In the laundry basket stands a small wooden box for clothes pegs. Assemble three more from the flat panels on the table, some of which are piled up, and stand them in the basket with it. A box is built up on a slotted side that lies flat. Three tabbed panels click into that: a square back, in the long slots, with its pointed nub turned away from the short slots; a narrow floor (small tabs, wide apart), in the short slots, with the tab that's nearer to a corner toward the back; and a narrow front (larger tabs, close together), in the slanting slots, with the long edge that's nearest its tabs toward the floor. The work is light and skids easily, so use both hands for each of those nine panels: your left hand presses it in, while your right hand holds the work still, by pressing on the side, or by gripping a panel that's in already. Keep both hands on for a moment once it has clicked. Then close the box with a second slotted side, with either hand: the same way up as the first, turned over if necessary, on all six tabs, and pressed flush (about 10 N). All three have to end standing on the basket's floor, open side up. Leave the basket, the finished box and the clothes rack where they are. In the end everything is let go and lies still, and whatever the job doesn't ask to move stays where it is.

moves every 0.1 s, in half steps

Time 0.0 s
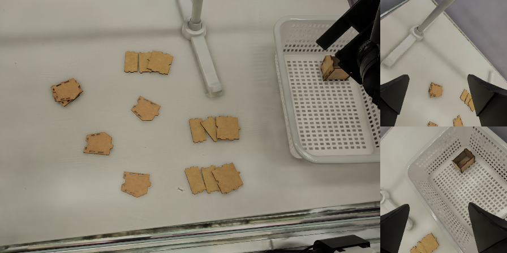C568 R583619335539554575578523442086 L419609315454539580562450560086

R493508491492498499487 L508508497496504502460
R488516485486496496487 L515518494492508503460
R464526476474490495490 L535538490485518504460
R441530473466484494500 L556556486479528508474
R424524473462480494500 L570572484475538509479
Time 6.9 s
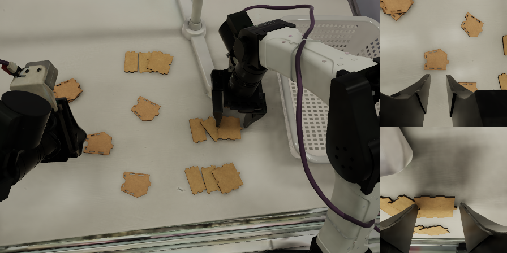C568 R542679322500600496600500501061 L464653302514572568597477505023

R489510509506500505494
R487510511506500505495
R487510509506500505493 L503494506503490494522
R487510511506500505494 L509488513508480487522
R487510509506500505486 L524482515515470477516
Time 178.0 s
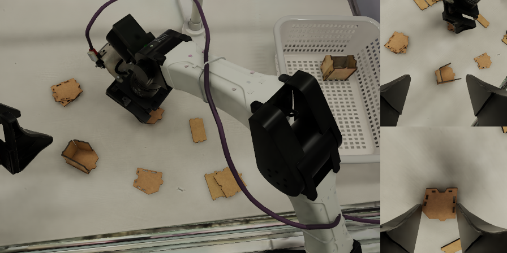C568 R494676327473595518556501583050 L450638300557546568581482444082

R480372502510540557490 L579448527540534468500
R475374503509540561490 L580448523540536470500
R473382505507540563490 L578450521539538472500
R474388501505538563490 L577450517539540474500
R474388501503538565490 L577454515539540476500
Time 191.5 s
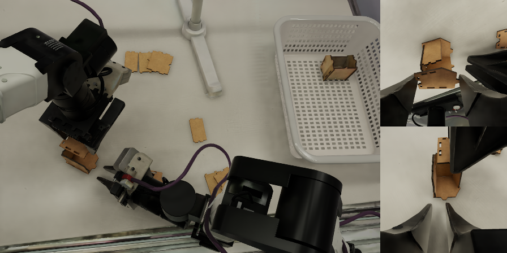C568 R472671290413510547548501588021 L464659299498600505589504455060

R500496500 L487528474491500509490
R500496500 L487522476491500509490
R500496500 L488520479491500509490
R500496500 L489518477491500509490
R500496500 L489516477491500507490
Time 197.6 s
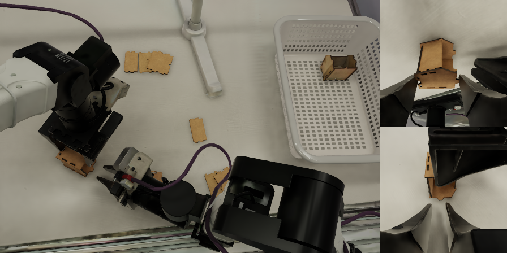C568 R472670290413510547548501588021 L462665295492600500589507455060

L505504511502500498517
L505504511502500498517
L505504511502500498514
L507504511
L507502511
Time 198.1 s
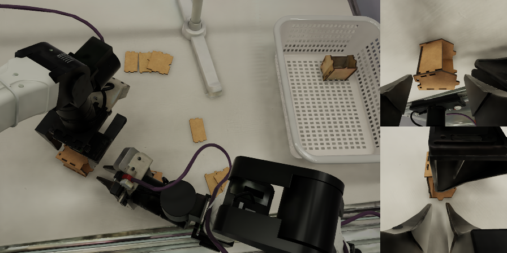C568 R472670290413510547548501588021 L462665295492600499589507455076

L505500511
L505498509
L500490502500500500500
L495482493498500502500
L495466493
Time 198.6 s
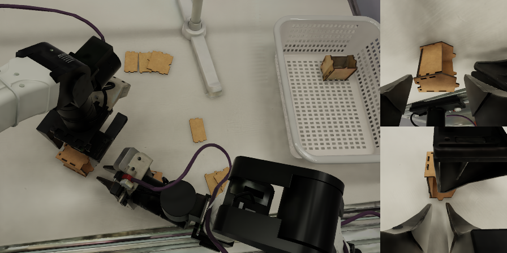C568 R472670290413510547548501588021 L462666296492600500589507455076

L495452493
L496448496
L496448498500502500500
L494454495500502498500
L494456497502500498500
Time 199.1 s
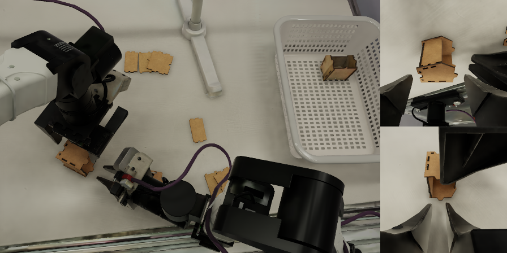C568 R472670290413510547548501588021 L462661296492600500589507455076

L494462497
L492466495
L489472495502500496500
L485476492502500496460
L483478490502500496460
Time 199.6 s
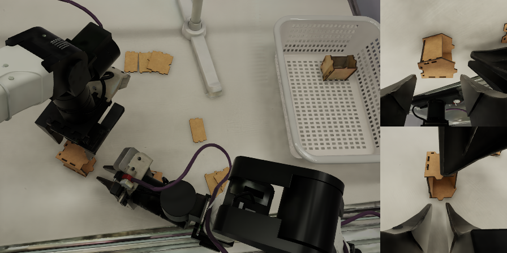C568 R472670290413510547548501588021 L462658297493600501589507456051

L481484488500500498460
L481488486498502498463
L484492482498502500468
L484492482496502500485
L486490482
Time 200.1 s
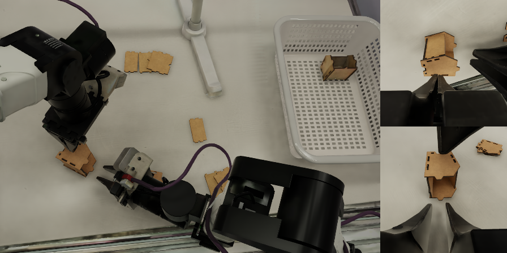C568 R472670290413510547548501588021 L461658297493600501590507456000

L488490485
L488490485
L491490487
L493494489
L497498494
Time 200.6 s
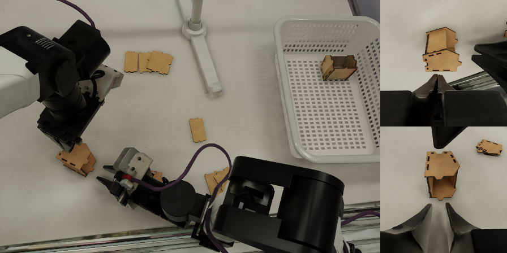C568 R472670290413510547548501588021 L460656296494600502589506455000

L498502496
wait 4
L502504502
L504506504502502500500
L504514504
L504520504504504500500
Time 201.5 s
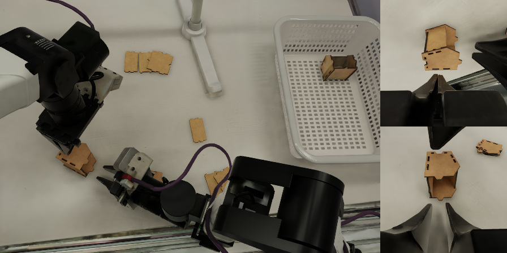C568 R472670290413510547548501588021 L459657294493600500589506455000

L504526504504506498500
L507530509506506499500
L507528513506504499500
L507526513506504499500
L507522513
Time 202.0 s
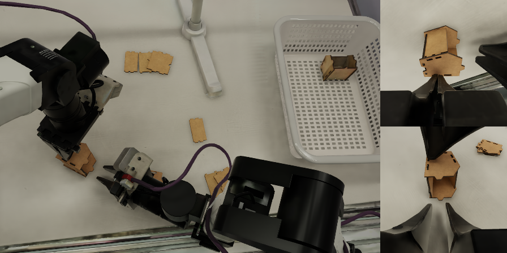C568 R472670290413510547548501588021 L458661293493600499588506454000

L505518511504502498500
L507512511
L507510511
L507520511502502500500
L507532509
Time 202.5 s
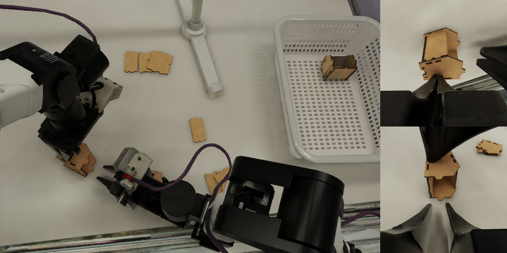C568 R472670290413510547548501588021 L458663293493600500588506453000

L507560509498502502500
L507590509496502504500
L505590509
L507598511
L509606513
L522606539
L537606565
L537604565
L522604537
L507604511515502494500
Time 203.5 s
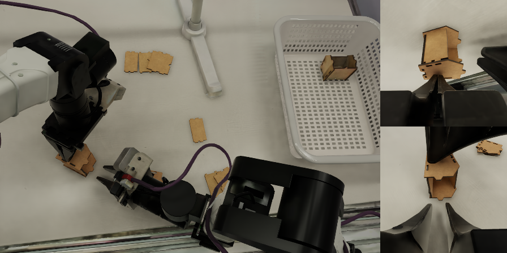C568 R472670290413510547548501588021 L458663293489599492588506453000

L507604511517502492500
L494604485513502495500
L480604460
L480606460
L493606489491500507500
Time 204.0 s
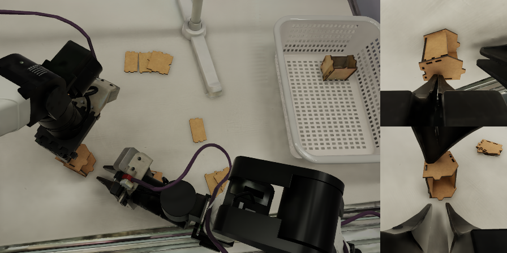C568 R472670290413510547548501588021 L458663292497600507588506454000

L510606517483500510500
L510606517481500512500
L522604539485502510500
L537604565493502505500
L535604564
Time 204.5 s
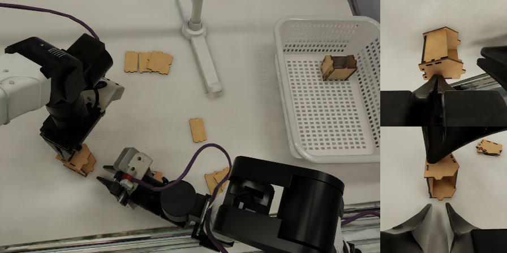C568 R472670290413510547548501588021 L458663293491599495588506453000

L520604536506500497500
L507604511517502492500
L509604511519502490500
L496604485513502493500
L480604460
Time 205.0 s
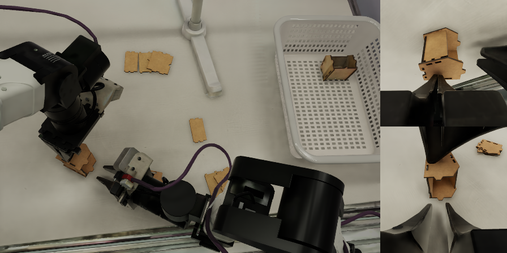C568 R472670290413510547548501588021 L458663293494600500588506453000

L480604460
L495606487491502507500
L510606517483502510500
L510606517483502512500
L509594513485500508500
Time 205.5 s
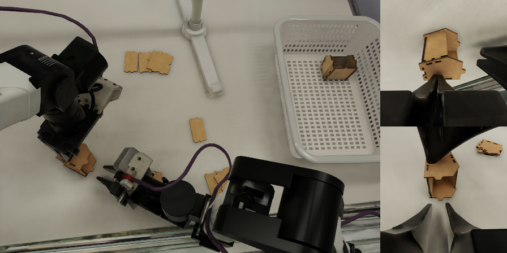C568 R472670290413510547548501588021 L458663293494600501588506453000

L509582511496502504500
L509546513
L509512513502502500500
L509484513
L507462511502500500500
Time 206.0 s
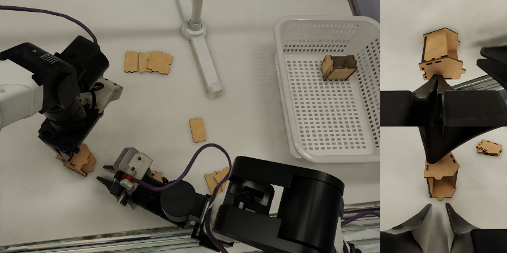C568 R472670290413510547548501588021 L458663293493600499588506453000

L507458511
L507458511
L505470507
L506480505
L505484509
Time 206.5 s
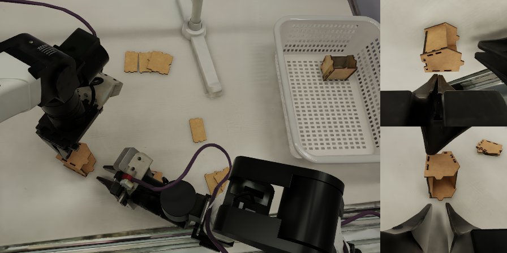C568 R472670290413510547548501588021 L458659293493600498588506453000

L509484511506500499500
L509484513506500497500
L509484513506500497500
L507486513506500499500
L505490509
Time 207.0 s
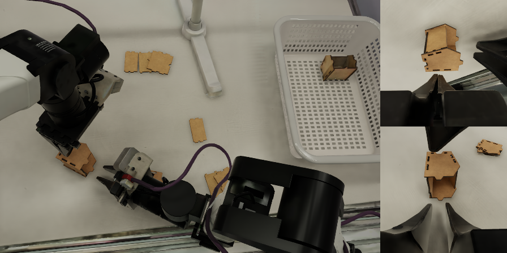C568 R472670290413510547548501588021 L459657294494600500588506453000

L502494504
hold
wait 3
L504504504502502500500
L505508507504504498500
L507518507504504498500
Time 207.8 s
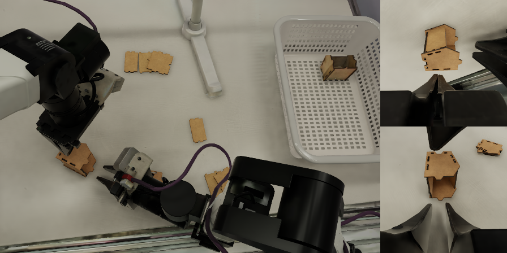C568 R472670290413510547548501588021 L459657294494600500588506453000

L508528505502506498500
L506536503
L500544498
L497544494498504502500
L497538494
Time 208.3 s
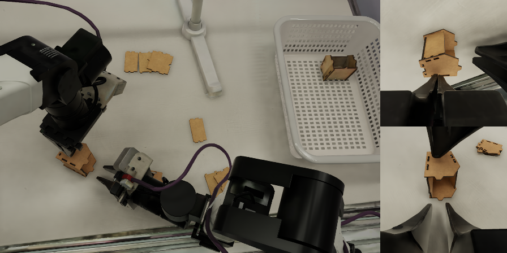C568 R472670290413510547548501588021 L460660294495600502587506452000

L498530496
L498526496
L496524496
L496522496
L496536496494504503500
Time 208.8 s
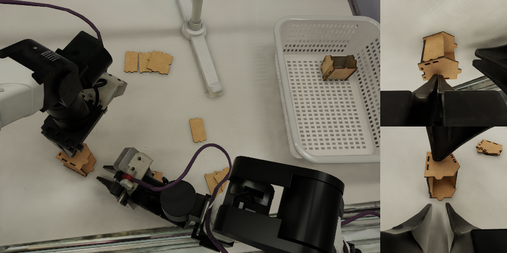C568 R472670290413510547548501588021 L460661294495600502587506451000

L496546496494504503500
L498570496492502503500
L498592496491502505500
L498596496491502505500
L500606500491502505500
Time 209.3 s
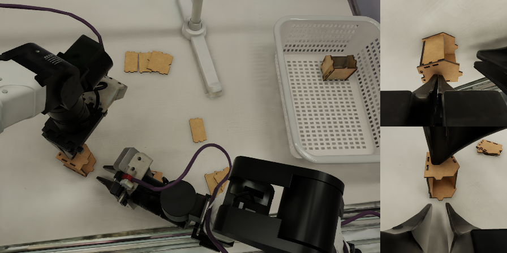C568 R472670290413510547548501588021 L460663294494600502587506451000

L500614500491502505500
L515614526492502503500
L528612553492502503500
L528612551492502503500
L513612526
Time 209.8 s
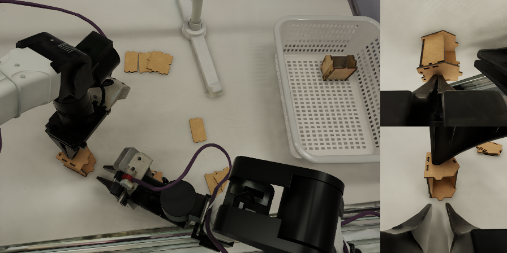C568 R472670290413510547548501588021 L460663294489599493587506450000

L498612498511502493500
L498612500513502493500
L485612474506500497500
L470612448
L472612449494500503500
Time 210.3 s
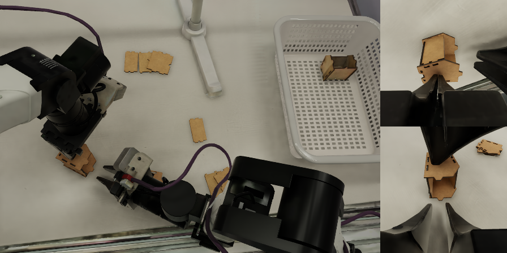C568 R472670290413510547548501588021 L460663294496600504587506451000

L487614476487500507500
L502614502477502511500
L500614502474502513500
L513614528479500512500
L528612553489500507500
